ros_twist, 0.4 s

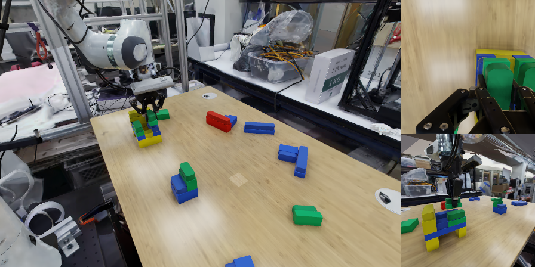R 437 334 115, -1 2 -100, -100 9 1, 31. Camera 224 -384 508, 44 71 -56, 83 -55 -5

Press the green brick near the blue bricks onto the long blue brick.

twist: {linear: {x: 0.002, y: 0.002, z: -0.005}, angular: {x: 0.01, y: 0.00, z: 0.00}}
gripper: {position: 0.000}
